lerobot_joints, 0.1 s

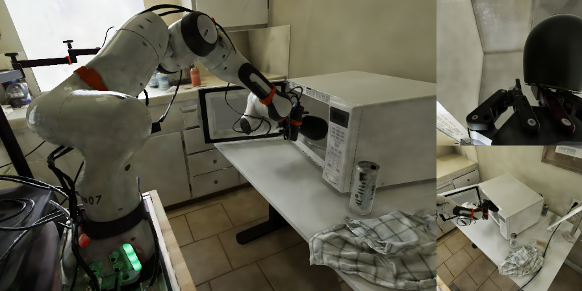R joints 42 56 -23 -85 -151 140 92, 817 295 161, 99 11 -11, -12 7 -99, 26. Camera 57 -482 516, 35 84 -42, 90 -42 -9
{"j1.pos": 41.9, "j2.pos": 56.3, "j3.pos": -23.5, "j4.pos": -84.7, "j5.pos": -150.7, "j6.pos": 139.9, "j7.pos": 92.3, "grip.pos": 30}

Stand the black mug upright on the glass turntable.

{"j1.pos": 42.4, "j2.pos": 55.6, "j3.pos": -23.7, "j4.pos": -86.4, "j5.pos": -150.7, "j6.pos": 138.6, "j7.pos": 92.7, "grip.pos": 30}
